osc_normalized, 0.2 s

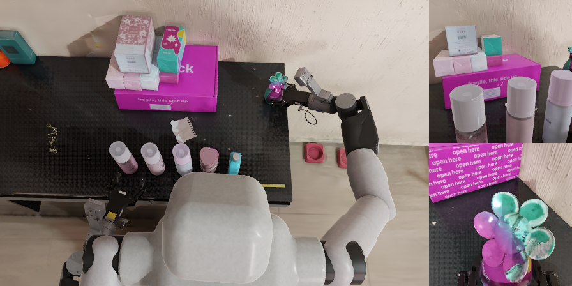R 578 -192 49, 43 77 -48, 87 -49 0, 61. L 228 267 117, 93 -28 -24, -29 -96 0, 70. Camera -32 26 1107, 37 -1 -93, 2 -100 2

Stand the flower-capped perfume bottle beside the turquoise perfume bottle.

[-0.204, 0.043, 0.085, 0.001, -0.001, 0.000, -0.51, 0.000, 0.000, 0.000, 0.000, 0.000, 0.000, -0.99]
